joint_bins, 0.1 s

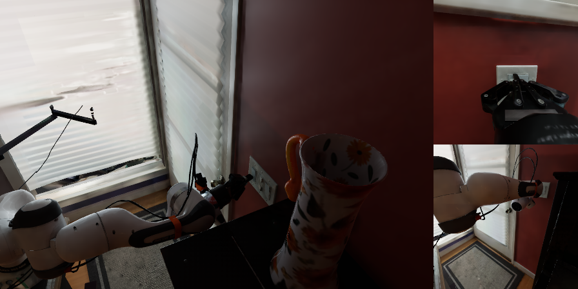R joints -58 68 81 -82 108 166 -86, 876 -47 412, 92 37 12, -12 -2 99, 1. Camera 551 -798 1178, 20 77 -60, 97 -25 1

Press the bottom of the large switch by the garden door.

118 127 131 116 135 127 120 117
